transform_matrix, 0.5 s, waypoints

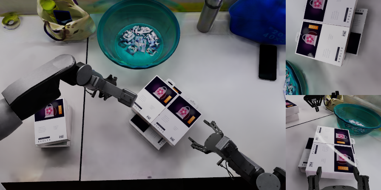R 298 -206 170, 68 59 -44, 70 -70 15, 70. L 458 85 156, 12 -32 -94, -84 47 -27, 0. Camera 147 -9 1021, 32 -1 -95, -2 -100 0
right matrix: 0.220 0.701 0.679 0.298 0.411 -0.698 0.587 -0.206 0.885 0.150 -0.441 0.170; gripper: 0.070
left matrix: -0.524 -0.843 0.119 0.458 -0.824 0.467 -0.320 0.085 0.215 -0.266 -0.940 0.156; gripper: 0.000

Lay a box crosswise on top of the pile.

right matrix: 0.220 0.701 0.678 0.298 0.412 -0.697 0.586 -0.206 0.884 0.150 -0.442 0.170
left matrix: -0.191 -0.970 0.147 0.435 -0.943 0.140 -0.302 0.301 0.273 -0.197 -0.942 0.158
